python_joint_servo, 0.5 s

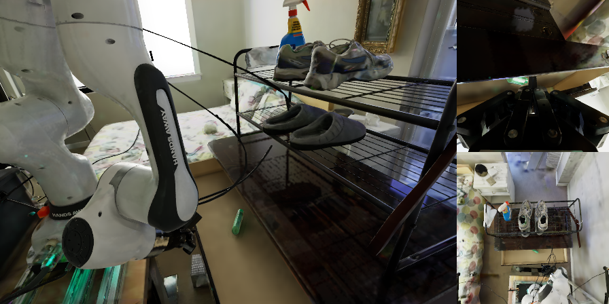R joints -19 18 -24 -163 86 126 26, 257 -65 -26, 44 59 -68, -53 78 34, 0. Camera 280 -556 444, 20 88 -44, 96 -26 -9
arm.servo_j([-0.339, 0.322, -0.418, -2.847, 1.501, 2.192, 0.449])
arm.gripper.move(0.000)

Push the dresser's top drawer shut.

arm.servo_j([-0.377, 0.506, -0.363, -2.792, 1.716, 2.167, 0.416])
